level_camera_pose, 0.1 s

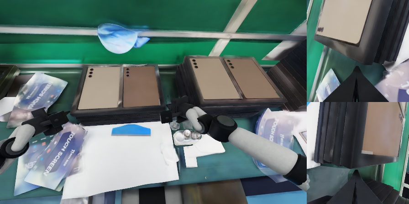R 114 498 250, -48 69 54, -20 -69 70, 0. L -323 505 200, 33 62 71, 36 61 -70, 0. Camera 624, 8 88 47, 100 -9 0
R529624312452569554480431570000 L419626300533562571536561430000

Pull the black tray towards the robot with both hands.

R529624313452568555480431569000 L419626300534562571536561429000
